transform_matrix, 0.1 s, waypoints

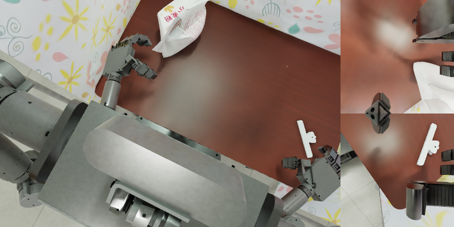R 241 -450 73, 14 14 -98, -46 89 7, 123, tips -60 -29 152, -104 -171 146, -78 -189 143, -6 -90 63. L 322 228 112, 19 -71 -68, 67 60 -44, 124, tips -61 49 146, -93 188 127, -71 214 122, -11 105 33. Camera 64 3 932, 15 7 -99, 44 -90 0
right matrix: -0.879 -0.457 0.138 0.241 -0.438 0.887 0.144 -0.450 -0.188 0.066 -0.980 0.073; gripper: 0.123; thumb: -0.060 -0.029 0.152; index: -0.104 -0.171 0.146; middle: -0.078 -0.189 0.143; ring: -0.006 -0.090 0.063
left matrix: -0.717 0.670 0.193 0.322 0.372 0.601 -0.707 0.228 -0.590 -0.435 -0.680 0.112; gripper: 0.124; thumb: -0.061 0.049 0.146; index: -0.093 0.188 0.127; middle: -0.071 0.214 0.122; ring: -0.011 0.105 0.033

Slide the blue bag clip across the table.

right matrix: -0.880 -0.452 0.143 0.242 -0.433 0.889 0.147 -0.450 -0.194 0.068 -0.979 0.070; gripper: 0.124; thumb: -0.061 -0.030 0.152; index: -0.105 -0.173 0.145; middle: -0.077 -0.188 0.143; ring: -0.006 -0.090 0.064
left matrix: -0.716 0.671 0.192 0.322 0.372 0.600 -0.709 0.228 -0.590 -0.436 -0.679 0.112; thumb: -0.061 0.050 0.146; index: -0.093 0.190 0.127; middle: -0.070 0.213 0.122; ring: -0.011 0.105 0.032
